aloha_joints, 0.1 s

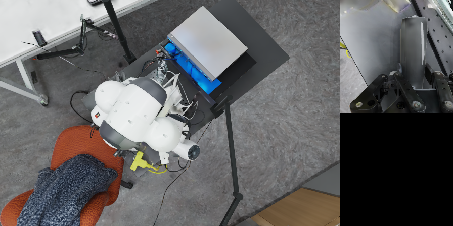R joints 96 13 10 -161 -10 147 -41, 64 -216 28, -18 43 -88, 43 84 32, 45. Camera 38 -298 1249, 12 15 -98, 78 -62 0
[1.668, 0.234, 0.174, -2.816, -0.166, 2.564, -0.718, 0.51]

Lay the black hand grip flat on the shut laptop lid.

[1.668, 0.234, 0.174, -2.816, -0.166, 2.564, -0.718, 0.06]
